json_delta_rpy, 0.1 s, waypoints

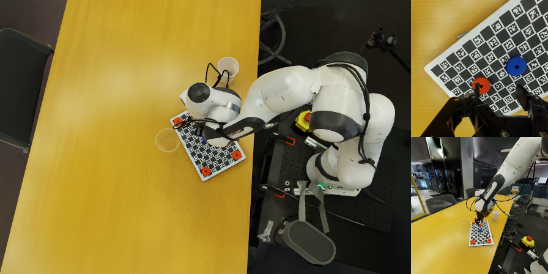R 515 -25 71, -1 -6 -100, -14 99 -6, 56. Camera 370 421 1404, 8 -29 -95, -96 -29 0

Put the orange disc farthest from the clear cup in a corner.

{"arm": {"position": {"x": 18.5, "y": -22.6, "z": -16.4}, "rotation": {"roll": 0.4, "pitch": 2.3, "yaw": -0.4}, "grip": 0.68}}
